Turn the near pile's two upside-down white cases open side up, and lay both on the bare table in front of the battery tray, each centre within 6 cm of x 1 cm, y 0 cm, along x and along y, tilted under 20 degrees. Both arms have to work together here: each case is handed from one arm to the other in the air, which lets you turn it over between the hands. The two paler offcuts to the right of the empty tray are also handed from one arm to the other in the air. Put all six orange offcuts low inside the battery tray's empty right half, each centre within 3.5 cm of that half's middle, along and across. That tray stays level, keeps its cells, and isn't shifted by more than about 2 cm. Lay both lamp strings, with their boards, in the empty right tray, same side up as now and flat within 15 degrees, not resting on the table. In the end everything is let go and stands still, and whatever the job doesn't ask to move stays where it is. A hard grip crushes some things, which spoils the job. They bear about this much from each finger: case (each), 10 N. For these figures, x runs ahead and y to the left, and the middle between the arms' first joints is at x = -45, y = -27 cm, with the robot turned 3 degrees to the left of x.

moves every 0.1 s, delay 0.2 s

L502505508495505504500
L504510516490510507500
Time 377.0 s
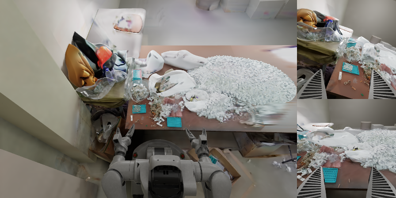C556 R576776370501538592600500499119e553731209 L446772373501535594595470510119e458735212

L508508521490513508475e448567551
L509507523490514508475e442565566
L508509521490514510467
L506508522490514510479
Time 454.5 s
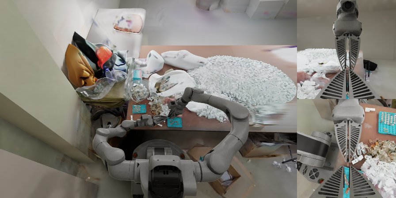C556 R532794402463593491478501598012e614695344 L523794400598502520520501402003e415727343

R504487502 L469495508509503517500
R505487502 L468494513510502518500
R511491501501501499514 L470496515510502518500e475461490
R517494500501502497514 L470496517510503518500e478465488
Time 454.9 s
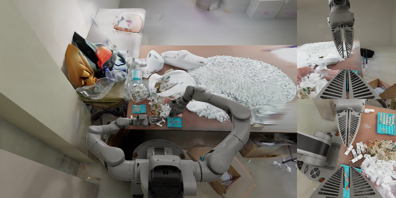C556 R534790402463593491479501598012e615694343 L513796399596521517514514402003e407716342

R522500499501502496509 L470499517509503518500
R523504498500502495500 L471499518510503518500
R523507498500502495500 L473499520510503518500
R523507498501502495500 L474500521510502518500
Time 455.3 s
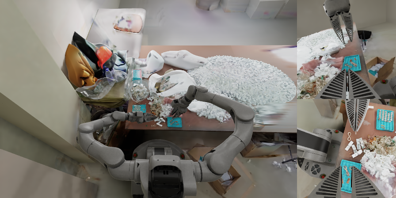C556 R541790402468595493480500598025e618692341 L501797405588545517502531405003e400702338

R523508497501503496500 L475500522510503518500
R522508499501503496500 L476501523509503518500
R523509499500503495500 L477502524509503518500
R522509498500503495500 L478502524510503518500
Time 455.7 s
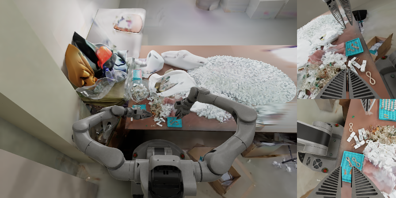C556 R550794401473596495483500599025e620692339 L490799413574564520488542410003e398693337

R522510498501502495500 L480504523510504518500
R522510498501502496500 L482504524509504518500e503490503
R521510498500502496500 L483505525509503518500e505493506
R521511498501503495500 L484509523509503518500
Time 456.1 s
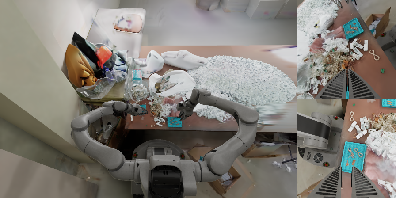C556 R557797400479598496485501599025e621692337 L483802421559577525474548416003e399687338

R521512498501503495500 L486510524509503518500
R520511498500502496500 L488508526509503518500
R520512498500502496500 L489509526509504518500
R521513498501503495500 L491510526509504518500
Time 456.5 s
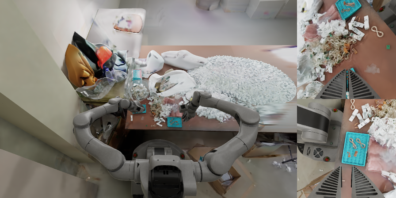C556 R565802399485599497488501599025e623693335 L475808431537586535456549425003e405685343

R521515497501503495500 L494512526509504519500
R520515496500502495500 L496513526509504519500
R519516496500502496500 L499513524509504518500e529510520
R518516496500503496500 L499515521509503517500e529514519
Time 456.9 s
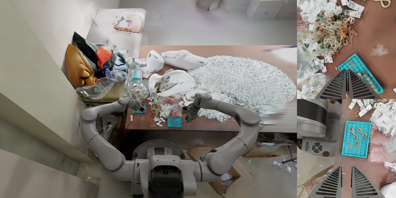C556 R572807399491600499490500600025e624694334 L472813442516588545440544434003e414685351

R518517496500503495500 L501515512505502509500
R518518496500502495500 L501512506501501503500
R516519496500502495500 L499509504
R516519496500502495500 L502509501
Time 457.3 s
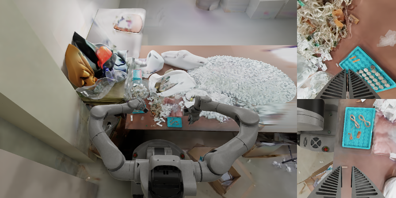C556 R578813399496600500493500600025e624696334 L471818446507587549434541437003e421688355

R511512497500502497500 L502506500
R506505497 L501502501
R504502498
R503502498 L501499501500500500511
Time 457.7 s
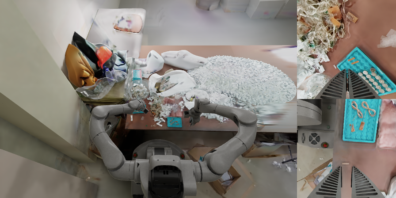C556 R581817398500600500495500600025e624697334 L471820446507587549434541437003e422690356

R503502498 L502499501500500500511
R503501498 L501499501500500500509
R502501498
hold
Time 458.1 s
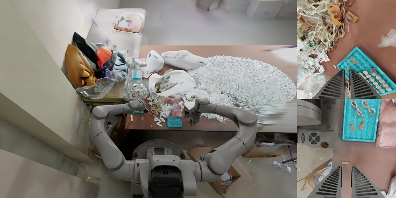C556 R582817398500600500495500600025e624697334 L472820446507587549434541437012e422690356

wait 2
L500493500
L500487500
L502484501
L502489501
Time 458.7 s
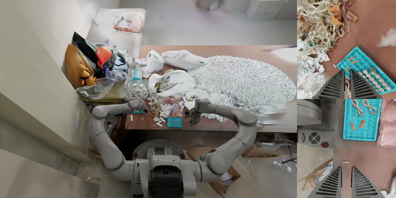C556 R582817397500600500495500600025e624697334 L471818446506587549433540437013e422689356

L501492500
L501492500
L501491500
L501492500
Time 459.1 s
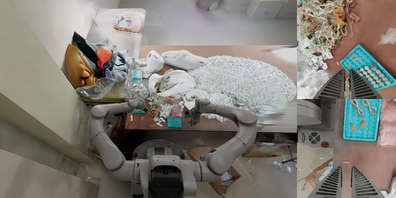C556 R582817397500600500495500600025e624697334 L471815446506587549433540437013e421687355

L501492500
L501493500
L502493500
L502495499
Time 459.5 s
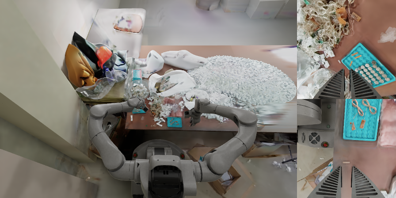C556 R582817397500600500495500600025e624697334 L471813447506587549433540437013e421685355

L502497499
hold
hold
hold
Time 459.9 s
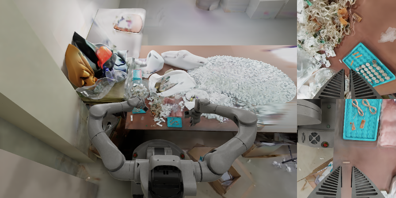C556 R582817397500600500495500600025e624697334 L472812446507587549433541437013e420685354

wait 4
R497505500
R495509499
R494511497
R494508499
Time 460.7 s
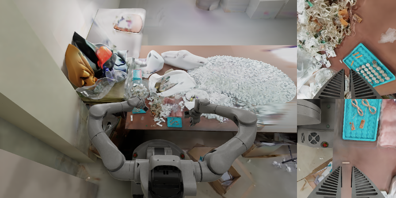C556 R581819397500600500495500600025e623698335 L472811446507587549433541437013e420685354

R495505500
R496504501
R497505501
R498505501
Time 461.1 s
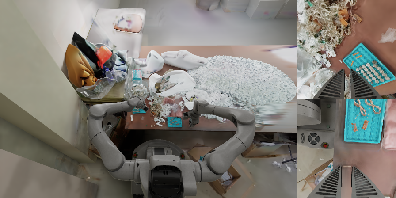C556 R580822397500600500495500600025e623699335 L472811446507587549434541437013e420685354

R498504501
R497504501
R496504501
R496502501
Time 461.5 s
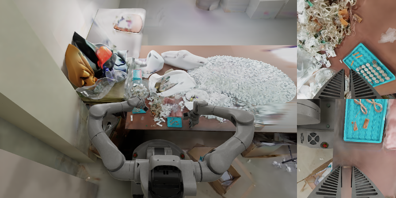C556 R581823397501600500496500600025e622700336 L472811446507587549434541437013e420685354

R497501501
R497501501
R497501501
R497501501
R497501501
R497501501
R497501501
R497501501500500501495
R497501501500500501495
R497501501500500501495
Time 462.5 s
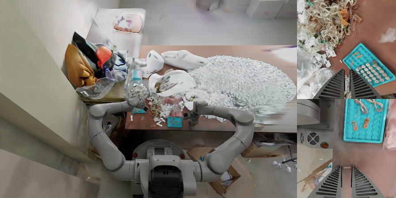C556 R581824397501600500496500600024e622700336 L472811446507587549434541437013e420685354

R497501500500500501495
R496501500500500500495
R497500500500499500495
R497500500500499500495
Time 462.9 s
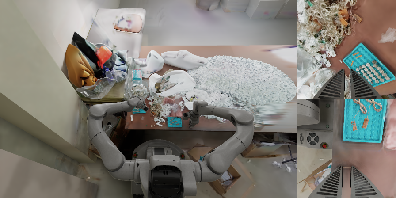C556 R581824397501600500496500600019e622700336 L472811446507587549434541437013e420685354

R497501500500499501495
R498500500500500501495
R498500500500500500509
hold
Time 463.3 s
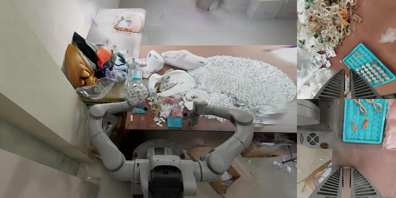C556 R580824397500600500496500600018e622700336 L472811446507587549434541437013e420685354

hold
hold
hold
hold
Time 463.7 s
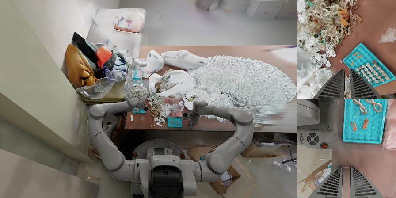C556 R580824397501600500496500600018e622700336 L472811446507587549434541437013e419684353

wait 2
R498494500 L506491495497499493500
R498488500 L512482490493497485500
R495480501497507503500 L515479489492497482500
R491475502494514505500 L514481488492497482500
R490473506493517505500 L516483487492497482500
R489474505493517505500 L517486486492497482500
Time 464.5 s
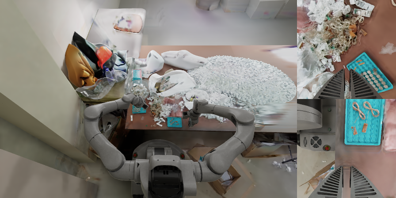C556 R577817396495600494508507599018e621699337 L479803440527588539449548429013e412683349

R486476505493517505500 L518490483491497482500
R485478504493517505500 L518492482491496482500
R483481502492517505500 L519494482492496482500e487516490
R481483501492517505500 L519495482492497482500e488519491
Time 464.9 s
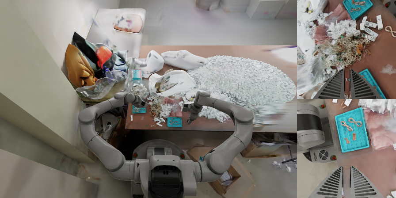C556 R571808397486598487528516595018e618698340 L486798435546583531463549421013e407685345

R479485502492517505500 L518500479491497482500
R478486502492517505500 L519501479490497482500
R477488501492517505500 L520500480491497482500
R477489501492516506500 L521500481491497482500
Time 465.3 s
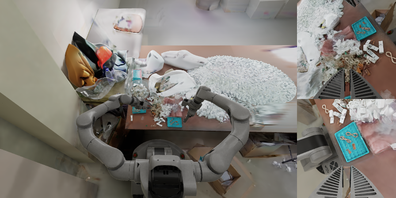C556 R562801398474595481548530583018e614698344 L495795427565572524480547414013e403691343

R477491502492516506500 L521502480491497482500
R476492502492517505500 L521503481492497483500
R475494501492517505500 L521504480491497483500
R475496501492517505500 L521504479491496482500
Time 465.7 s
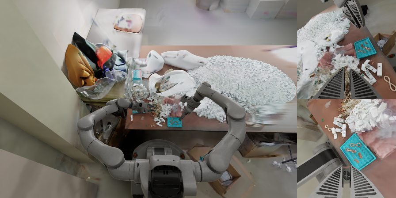C556 R552796399461590479563542565018e610701347 L504793420580557519495539408013e403699342

R475498501492517505500 L522506479491496482500e503535496
R475499499491517505500 L522507479491497482500e506538496
R476500499491517505500e496505502 L521512476490497482500
R476502499491516505500e499502500 L521513476491497482500
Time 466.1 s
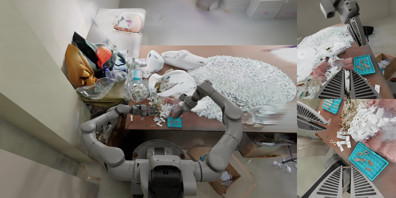C556 R539794400447583481573556540018e607706349 L514793413592534518510525404013e405713341

R479498508495515504500 L520510479492498483500
R481498507496513504500 L517510481493498486500
R487502503495511503500 L515509485494498489500
R494503502497506501500e503494499 L509506490497499494500
